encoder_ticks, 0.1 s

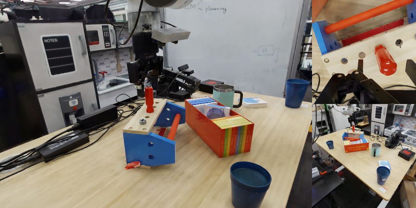R joints 5 41 10 -89 -8 129 10, 689 155 185, 0 1 -100, -10 99 1, 68. Camera 302 567 360, 61 -70 -36, -76 -64 -5
2100,2510,2159,1040,1954,3515,2161,68

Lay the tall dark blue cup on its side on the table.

2096,2476,2164,1039,1960,3482,2154,89
